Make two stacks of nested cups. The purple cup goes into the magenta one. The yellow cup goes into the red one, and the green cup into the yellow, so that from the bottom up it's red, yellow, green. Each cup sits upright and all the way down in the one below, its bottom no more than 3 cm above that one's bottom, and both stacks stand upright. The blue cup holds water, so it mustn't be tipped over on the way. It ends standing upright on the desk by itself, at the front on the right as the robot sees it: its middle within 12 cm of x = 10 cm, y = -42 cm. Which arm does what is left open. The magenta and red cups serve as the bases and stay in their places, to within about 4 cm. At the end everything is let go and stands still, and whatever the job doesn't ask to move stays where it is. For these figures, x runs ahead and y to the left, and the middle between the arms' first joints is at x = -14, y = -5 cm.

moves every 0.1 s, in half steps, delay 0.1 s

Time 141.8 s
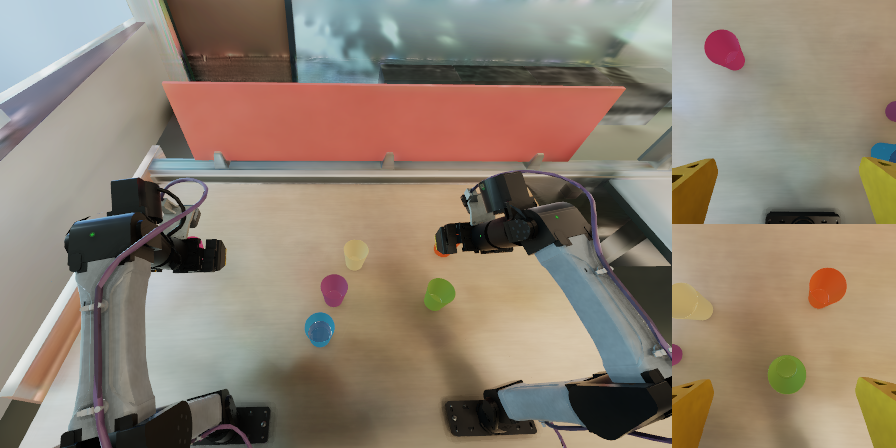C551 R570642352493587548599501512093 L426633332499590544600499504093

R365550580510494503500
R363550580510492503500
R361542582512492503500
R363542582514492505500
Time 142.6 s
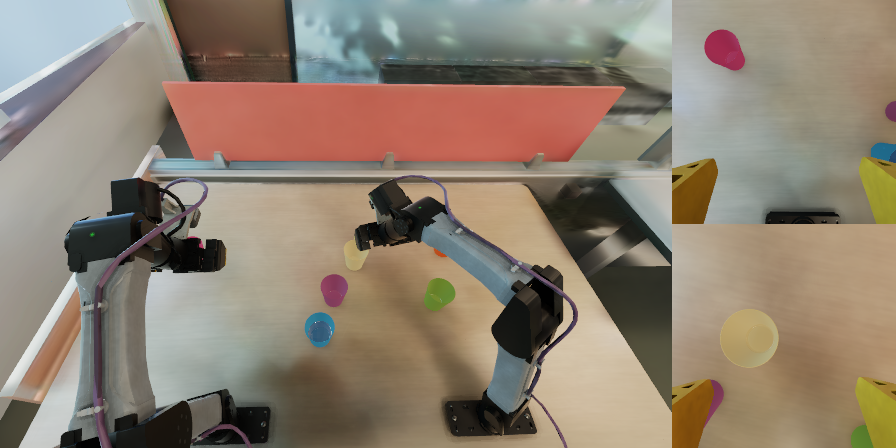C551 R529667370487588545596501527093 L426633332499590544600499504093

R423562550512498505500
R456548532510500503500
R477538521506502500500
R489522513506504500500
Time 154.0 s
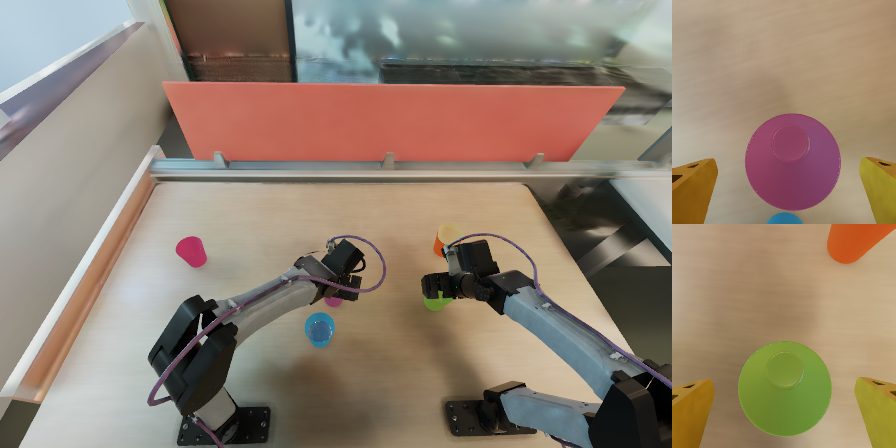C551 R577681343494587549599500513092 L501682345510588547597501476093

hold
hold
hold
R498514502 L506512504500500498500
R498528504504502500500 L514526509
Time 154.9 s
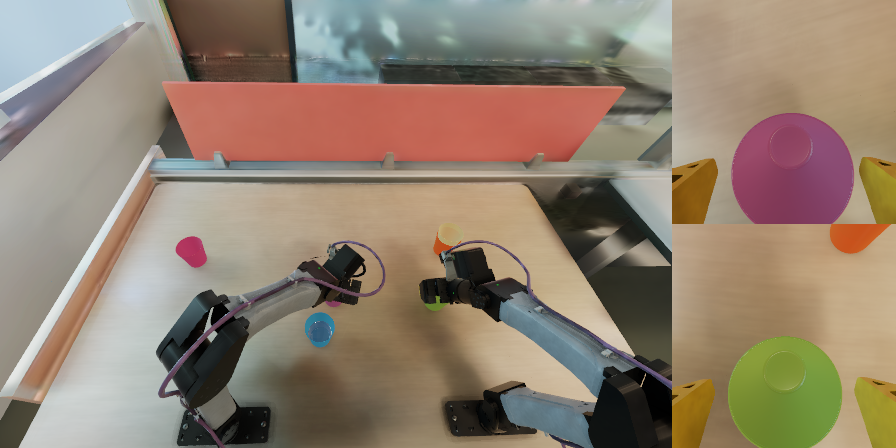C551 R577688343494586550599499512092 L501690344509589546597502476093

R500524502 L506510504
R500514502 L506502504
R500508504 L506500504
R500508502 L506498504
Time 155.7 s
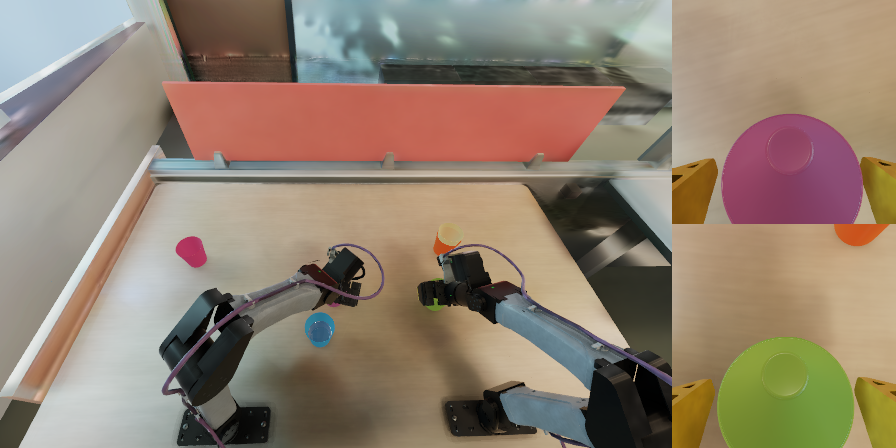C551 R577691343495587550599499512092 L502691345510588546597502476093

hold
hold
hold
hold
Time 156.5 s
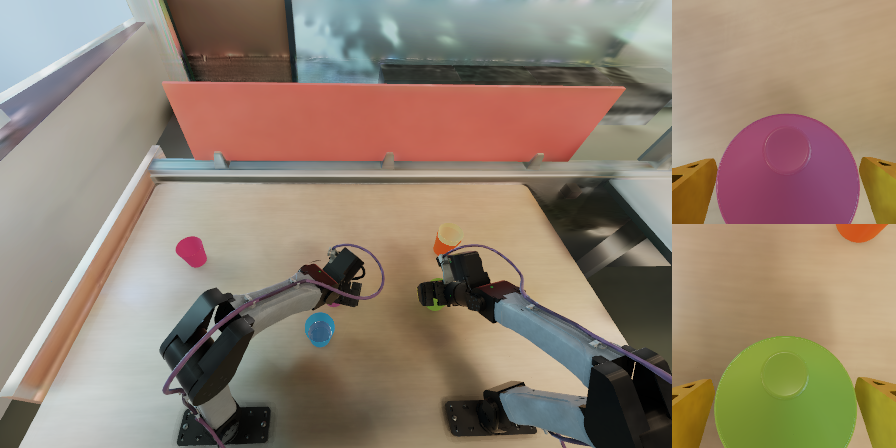C551 R577691343495587549599499512076 L502691345511588546597501476077

R498498500500500500460 L500496502500500500460
R500496500500500500460 L498496502500500500460
R500476496498500500460 L496472500500500502460
R502456494496500500490 L492448496498502504490
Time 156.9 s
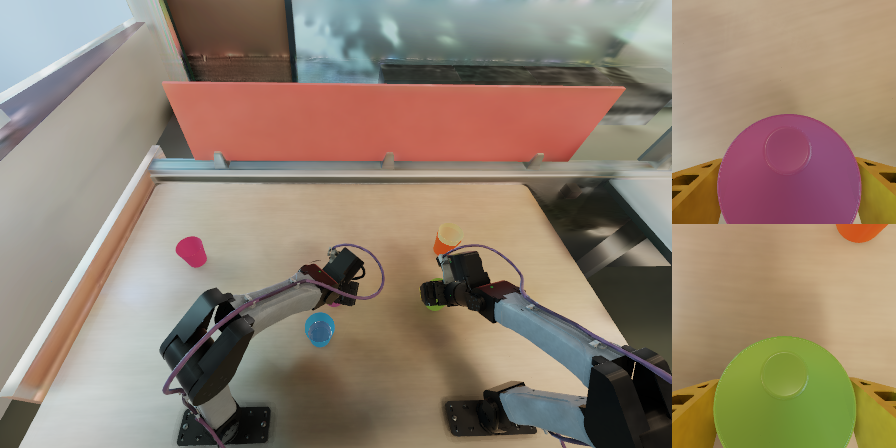C551 R577691343495587549599499512076 L502691345511588546597501476077

R504414492492500498490 L464412500496502504490
R506378494492500498490 L434382504496502506490
R512350509494502500490 L389376516498500504490
R519346513494502500490 L360380524500500502490
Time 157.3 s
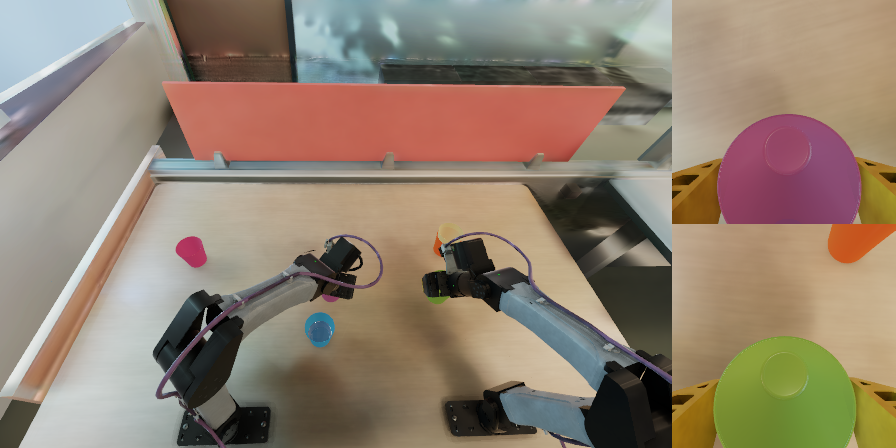C551 R576675346495587550599499512076 L496679348510589545598500478077

R534366540492504500490 L344406525498498502490
R538396562488502497490 L344428525498500504490
R545444591484502497490 L348444525498500502490
R548472609486500499490 L350448525500500502490
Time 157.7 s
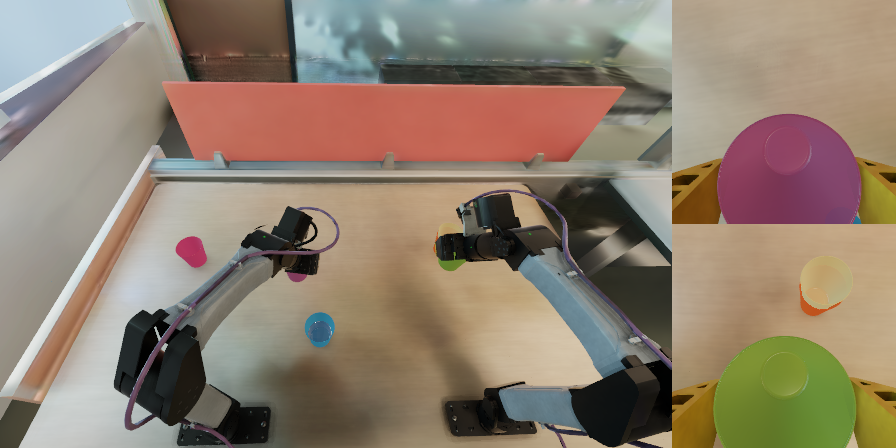C551 R582654361498585553600499506076 L469670356505589546599501488077

R548492611490500499490 L350450529502500500490
R548500611492500500490 L350450531504500500490
R539502594 L352456534504498500490
R531502584496498502490 L354470534502498500490
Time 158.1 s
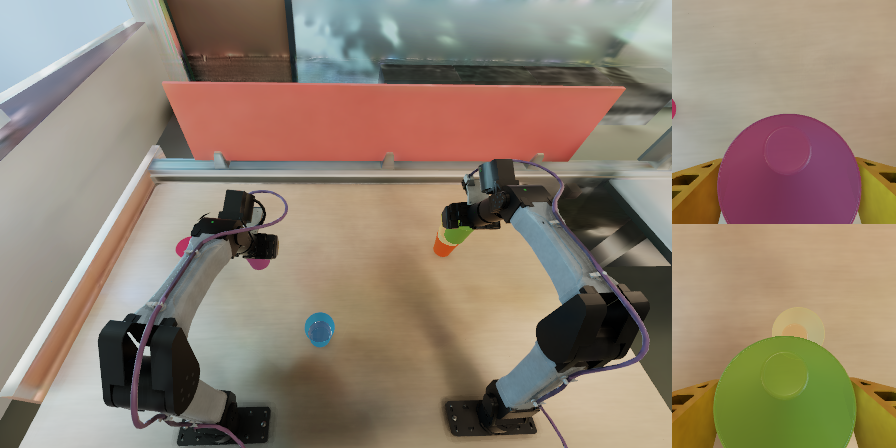C551 R591654383500586550600498503076 L441664363500588548600500499077

R521508553 L356488534496498500490
R514512531 L356498532494500498490
R506508506 L358496532494500498490
L362492530496500498490
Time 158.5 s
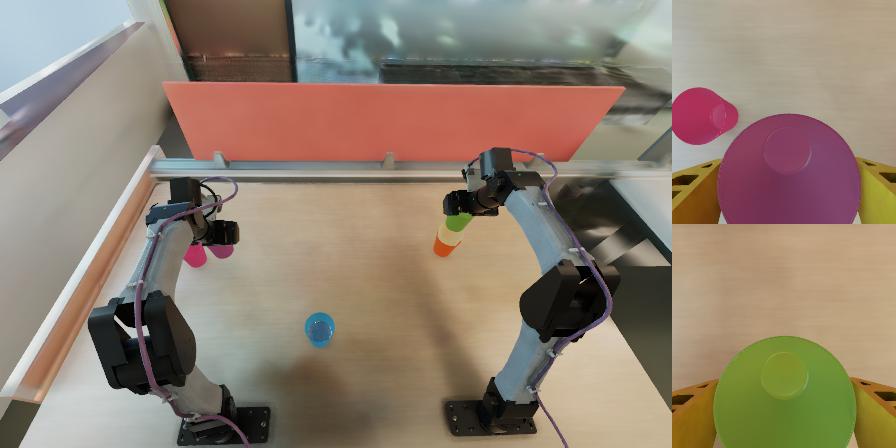C551 R594657391500587550600499502076 L413664371496588547600500509077

R500494496 L382490525498502498490
R500494496 L403490520498504498490
R500494496 L433490514498506498490
R500496496 L453490513498506498490
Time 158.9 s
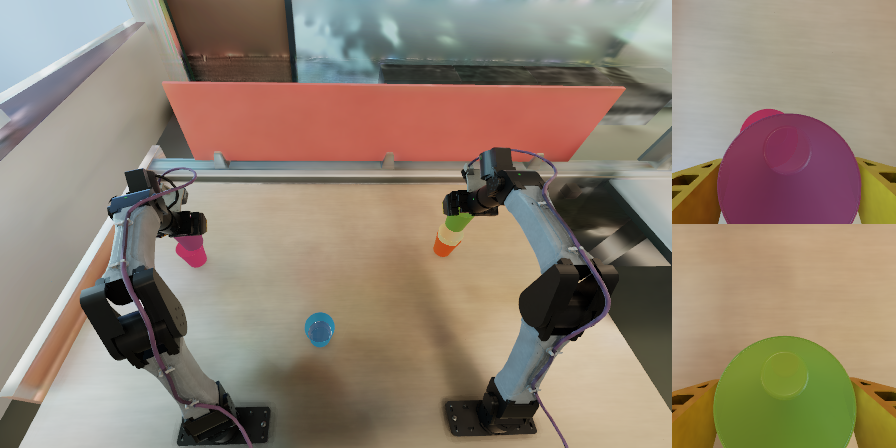C551 R594656391499587550600499503076 L392664377493588548599501514077

R500500496 L480492503498506496490
R500504496 L496492496498506496490
R500504498 L507494490496506496490
L506492492498506496490
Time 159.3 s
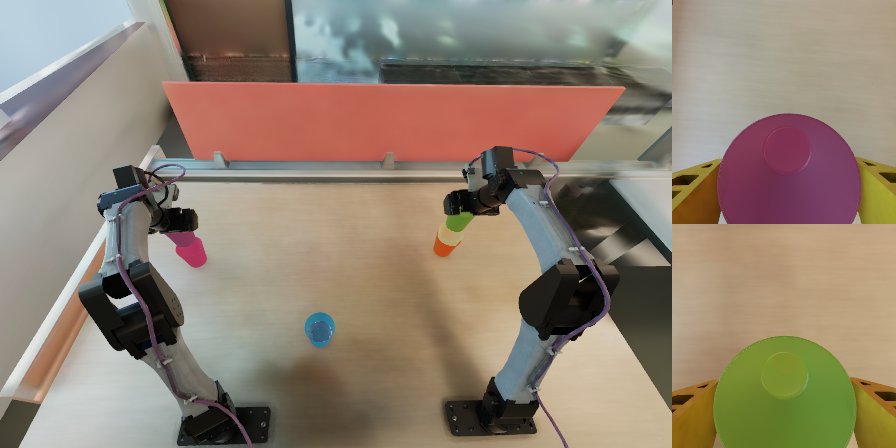C551 R594656390499587549600499504076 L389664378493588547599501514077

L506492492498506496490
L504490494498506498490
L504492494
L502498496
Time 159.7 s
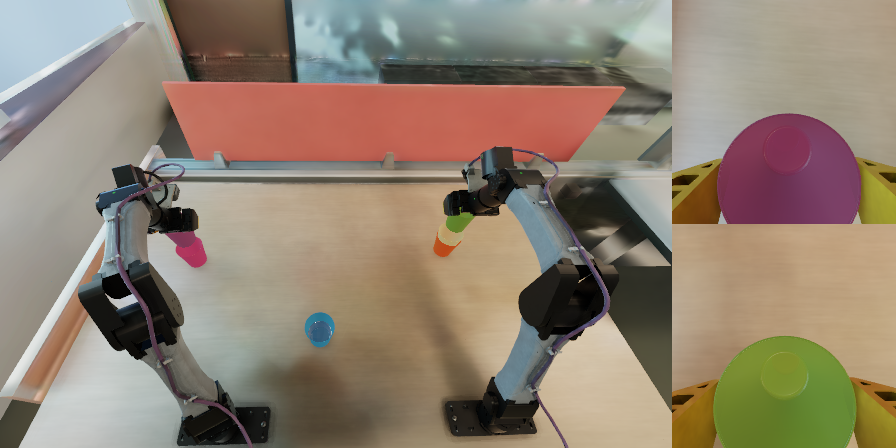C551 R594657390499588548600499504076 L390662378494588548599500512077

L502502496
L500504498
hold
hold
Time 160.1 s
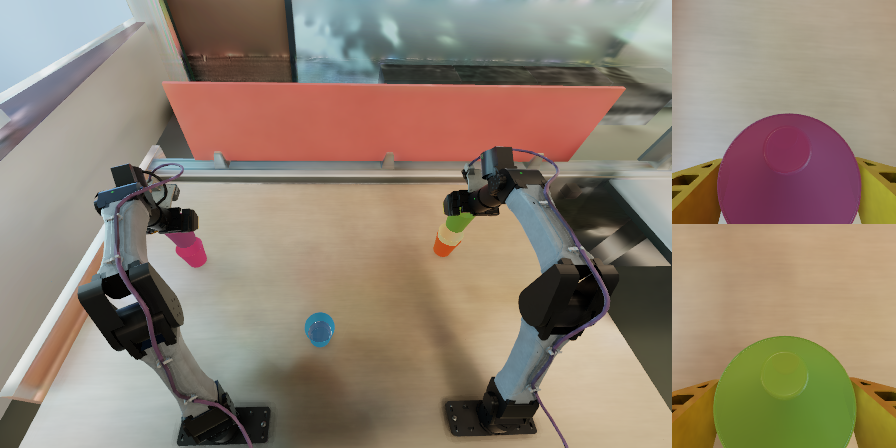C551 R594657390499588548600499504076 L390663377495588546599500511077

hold
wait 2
R502522506506502500490 L494518506504500500490
R503544512508502500490 L489538509506500502490
R503568514510502501490 L489564513508500504490
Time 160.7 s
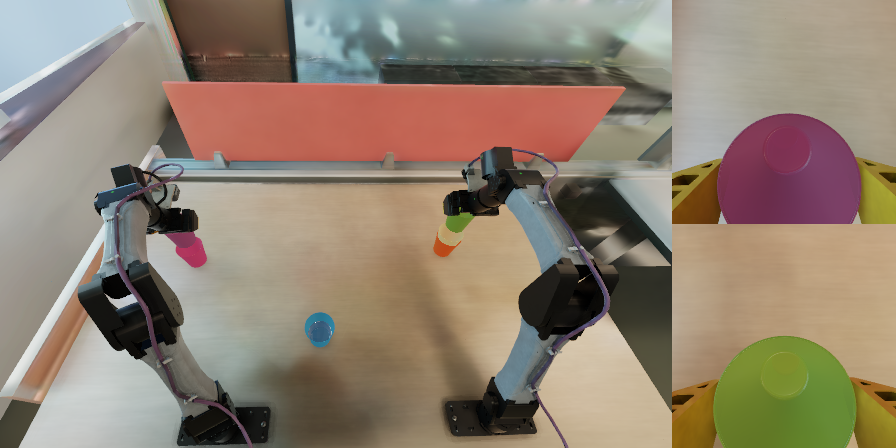C551 R594661391499588547600500504076 L390664377495588547599499511077

R501564518516502499490 L489582515510500505490
R501550518518502499490 L493574516510500505490
R499536516518500499490 L493558516512500505490
R499516512516500501490 L493542514510500505490
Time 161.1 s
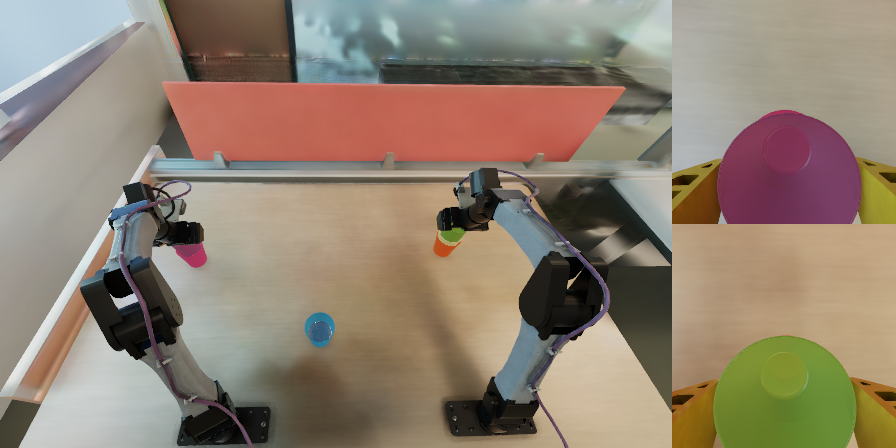C551 R594676390499589545600500504076 L390678376496589545599499511077

R500510506512500501490 L498538508508500504490
R500504504510500501490 L498532506
R500502500508500500490 L500528502504500502490
R500502500508500500490 L500520502
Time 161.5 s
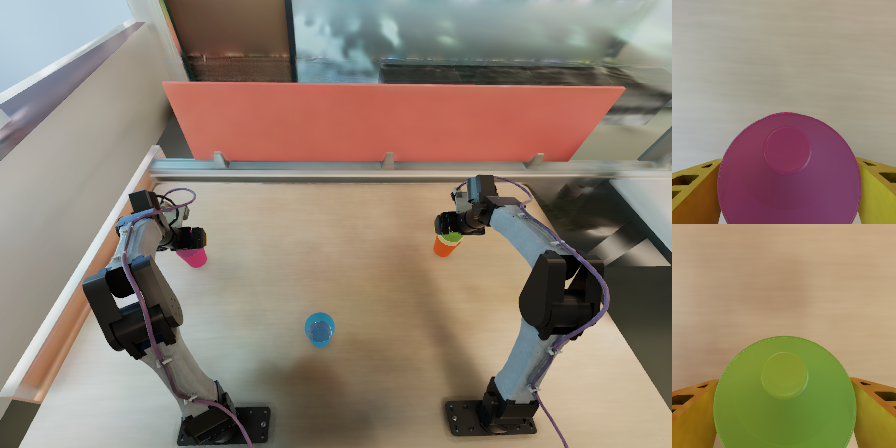C551 R594679391499588547600500504076 L390683376496589546599499511077

R500500498508500500490 L498518502
R498498498506500500490 L500518500
R498496494 L502516500500500500490
R499496490502500500517 L500512498500500500517
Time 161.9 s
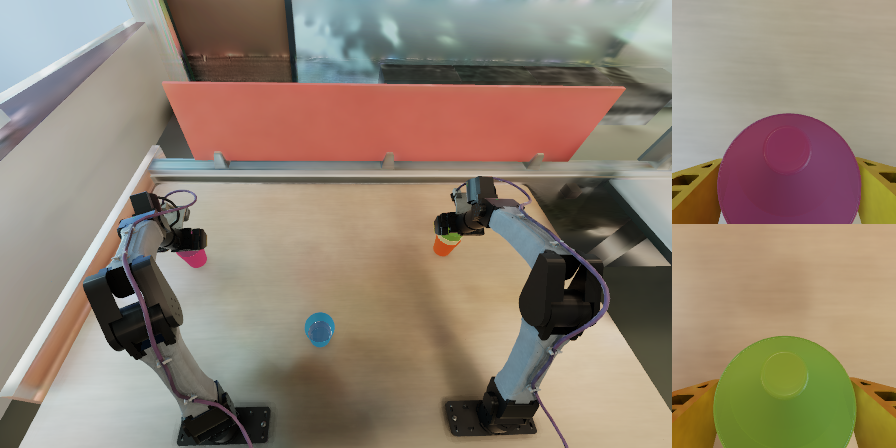C551 R595680391499588548600500504076 L390683376496588547599499511077

R499494488502500500517 L502510498500500500517
R499474484500500500516 L504494494498500500516
R499454480498500500500 L504476492496500498500
R491412475 L505444486
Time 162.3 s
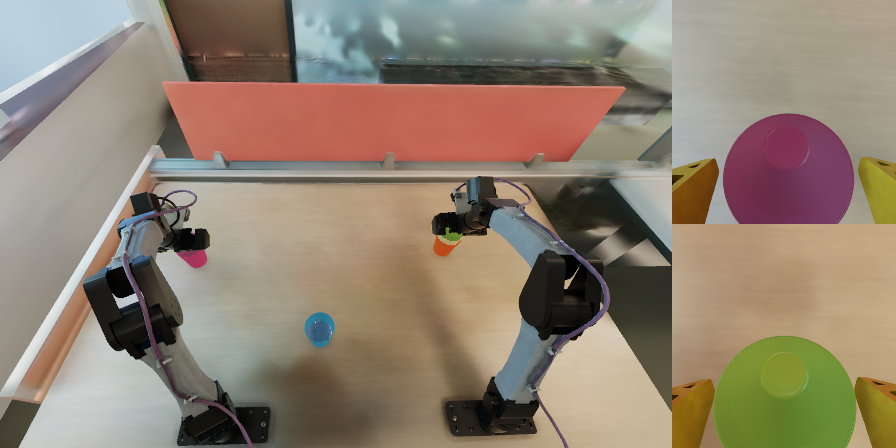C551 R595680390499589546600500504092 L390683376496589546599499511092

R484370473500496500500 L505416482
R443368451504494500500 L508414468
R407388419504492500500 L511418455498502500500
R368428390500486500500 L513434449500502500500
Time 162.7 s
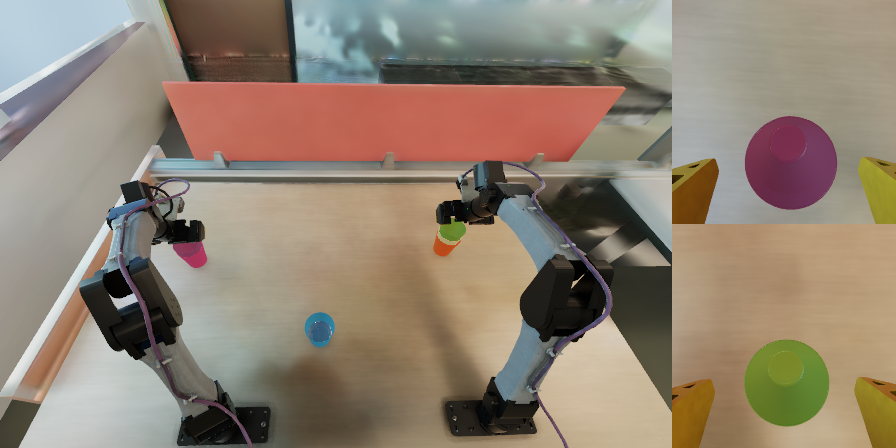C551 R590663389497587549600500506092 L389674375496589545599499511092

R356460384500484500500 L511440451504500502500
R367492380496486498500 L510452465506500502500
R379506383494488496500 L512472473
R380504387498488496500 L513490479
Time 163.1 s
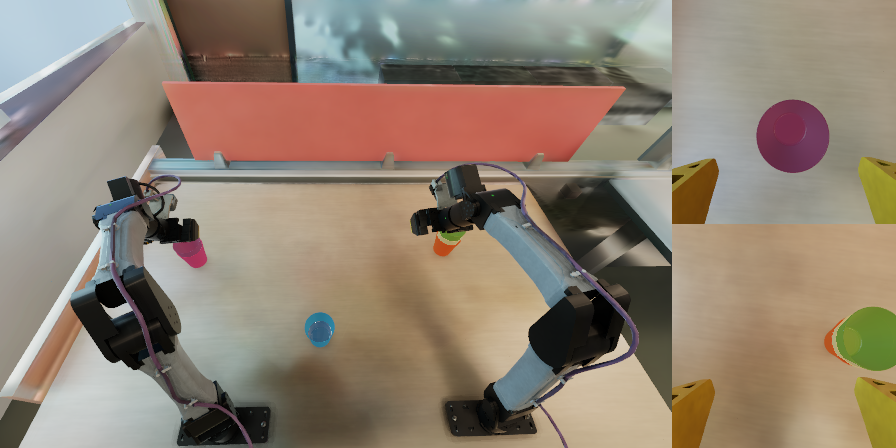C551 R563658372489587548598501521092 L389666372495588548599500512092

R382498387500488496500 L513498479
R384494387502488498500 L513496481
R386492391502488498500 L513494481
R390498392502488498500 L511490487
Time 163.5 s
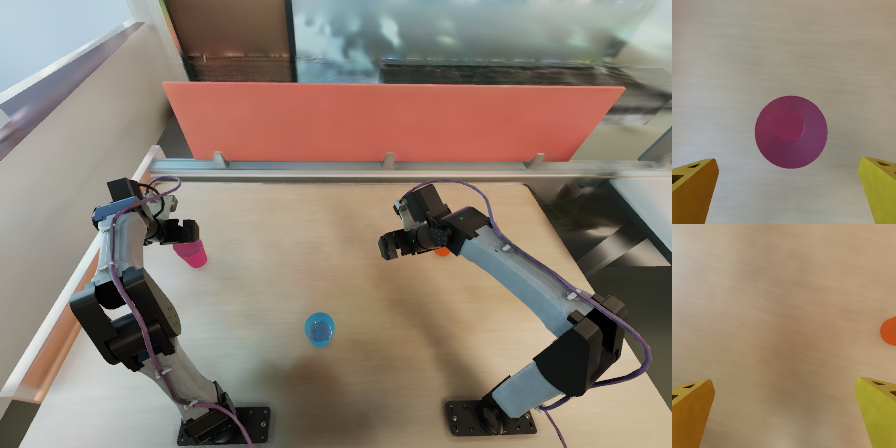C551 R539658356481587546594501535092 L390668370496589546599499511092

R390504394502486496500 L506486492
R390510396502488496500 L504490496
R388516399502488496500
R383530409502490498500 L500504500
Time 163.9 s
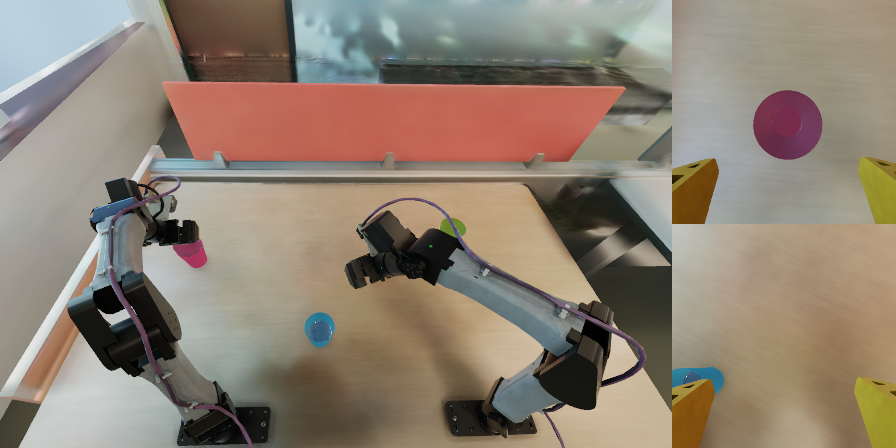C551 R517658338474586543587502549092 L390665369495588547599499511092

R379538417504490500500 L500504502
R382550425506492502500
R380554435510492507500
R402560454512496509500
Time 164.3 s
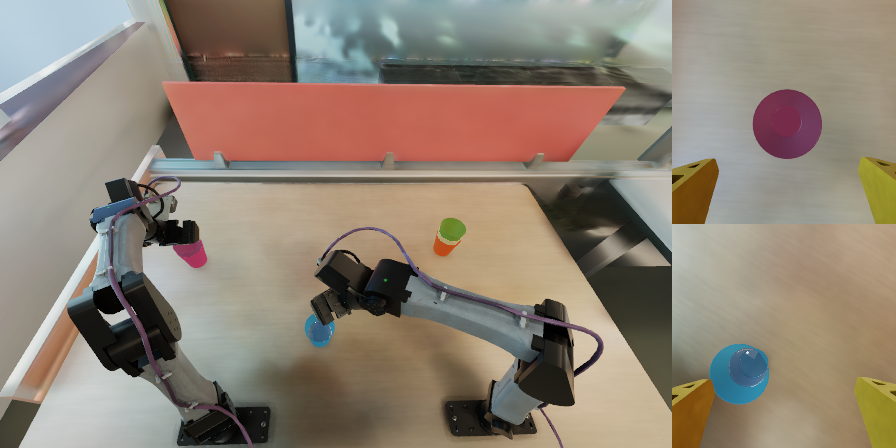C551 R498669322472588537581501559092 L390665369495588547599499511092

R426564472511498511500
R465558488510502507500
R494562494506504498500
R504546498504504496500
